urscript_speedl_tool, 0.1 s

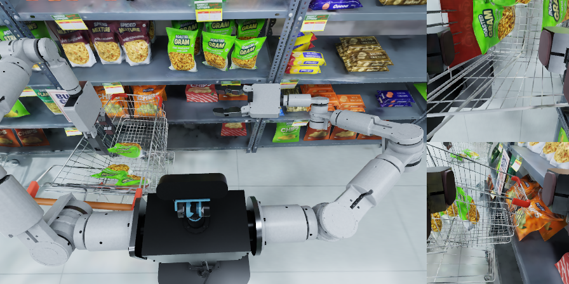R 31 847 724, -97 20 16, 14 -13 98, 101. L -455 906 528, 5 99 -13, 4 13 99, 101. Camera 928, 1 86 51, 100 -1 0

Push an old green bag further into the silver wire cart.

halt
